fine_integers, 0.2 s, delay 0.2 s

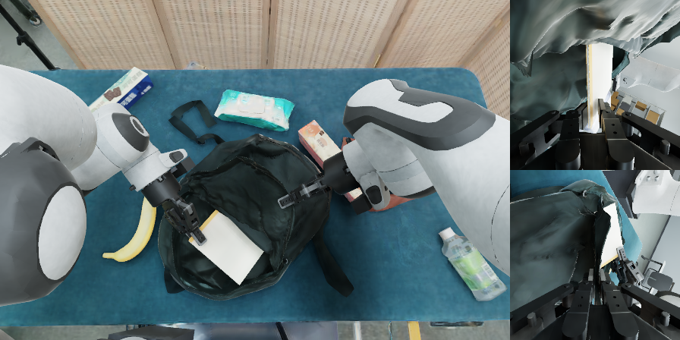R 370 -58 168, -29 72 -62, -46 46 75, 6. L 290 134 97, -65 -62 -44, -5 -54 84, 10. Camera 165 -9 841, 37 4 -93, 9 -100 0
37018,-5825,16768,8795,-26424,-13356,571,28975,13428,9652,20503,-4684,-7296,1011

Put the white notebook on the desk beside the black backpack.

36998,-5806,16764,8824,-26413,-13340,32,26569,20268,11747,19563,-5284,-9997,20
